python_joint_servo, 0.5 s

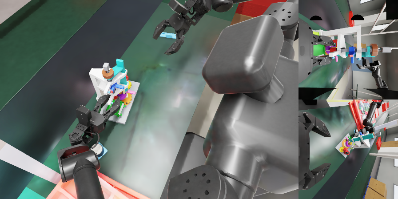R joints -74 -105 89 -125 -62 19 34, 398 -317 190, 40 57 -71, 82 -57 0, 108. L joints -47 35 -72 -67 47 -18 -49, 469 -31 108, 7 -98 -21, -100 -7 -3, 37. Camera 101 321 886, 25 -46 -85, -88 -47 0
right.servo_j([-1.287, -1.833, 1.546, -2.175, -1.077, 0.339, 0.600])
right.gripper.move(0.108)
left.servo_j([-0.815, 0.612, -1.257, -1.169, 0.823, -0.314, -0.861])
left.gripper.move(0.037)

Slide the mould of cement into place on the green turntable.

left.servo_j([-0.736, 0.738, -1.257, -1.401, 0.837, -0.261, -0.602])
left.gripper.move(0.039)
